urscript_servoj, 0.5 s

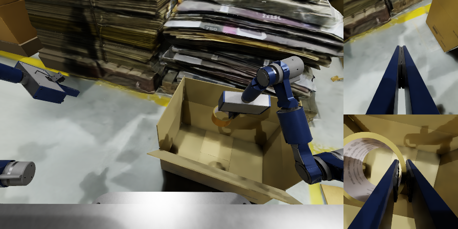R joints -52 81 71 -99 11 113 28, 584 -262 389, 37 -6 -93, -15 -99 1, 9. L joints -124 -75 93 -111 -35 107 25, 614 390 486, 52 -32 -79, -66 -74 -14, 0. Torso joints 11. Base. Camera 117 1 924, 66 0 -75, 0 -100 0
servoj([-0.9076, 1.4154, 1.2435, -1.7366, 0.1859, 1.9699, 0.4804]) # right
rq_move(229) # right
servoj([-2.1654, -1.3165, 1.6182, -1.9404, -0.6041, 1.8627, 0.4330]) # left
rq_move(255) # left
set_torso([0.011])
set_base([0.000, 0.000, 0.0000])

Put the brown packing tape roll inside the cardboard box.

servoj([-1.0158, 1.5895, 1.1000, -1.4559, 0.0316, 1.6371, 0.5212]) # right
rq_move(255) # right
set_base([0.000, 0.000, 0.0004])
